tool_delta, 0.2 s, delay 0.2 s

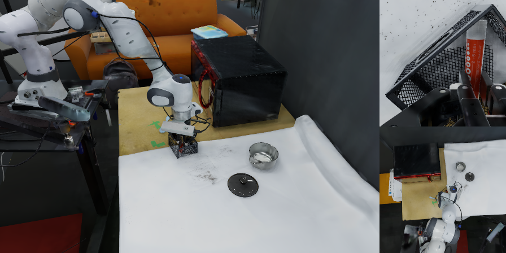R -32 877 982, 0 100 0, -96 0 28, 16. Camera 899, 0 62 79, 100 0 0

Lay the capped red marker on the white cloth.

R500511446500500500484
